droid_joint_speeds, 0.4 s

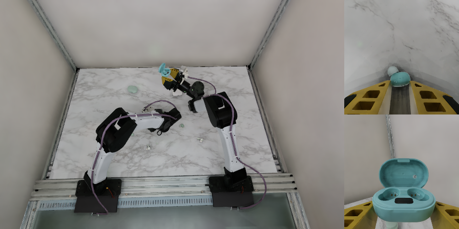R joints 20 139 79 82 -38 20, 521 -11 190, 48 83 29, 87 -47 -11, 58. L joints -49 125 79 -43 -45 -88, 345 84 13, 55 44 -71, 63 -78 0, 19. Camera -147 -17 938, 50 -2 -87, -3 -100 1

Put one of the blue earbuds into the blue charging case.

[0.00, 0.00, 0.00, 0.00, 0.00, 0.00, 0.82, 0.04, -0.24, 0.30, -0.53, 0.16, -0.03, 0.85]
